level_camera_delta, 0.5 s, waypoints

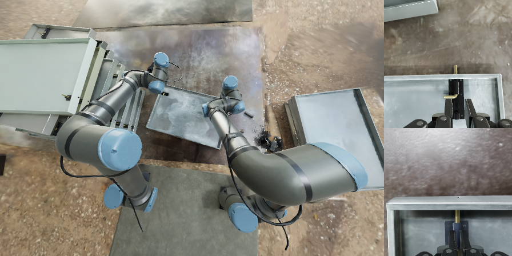R 203 815 342, 13 99 -5, -29 -1 -96, 7. L -283 739 483, -34 93 11, 30 -1 96, 17. Camera 836, -6 98 21, 100 6 0

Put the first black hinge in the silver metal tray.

R519498494500500500493 L500500500500500500501
